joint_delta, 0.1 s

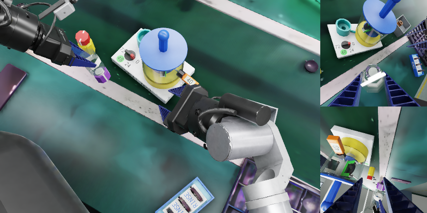R joints -64 -33 60 -86 -87 50 31, 371 116 146, 2 65 -76, -93 -26 -25, 45. L joints 38 64 24 -124 101 44 101, 288 318 179, 55 -48 -68, -20 -87 46, 42. Camera 188 -68 869, 21 24 -95, 75 -66 0

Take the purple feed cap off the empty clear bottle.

R577509447503385509348507 L612353540481624522526488
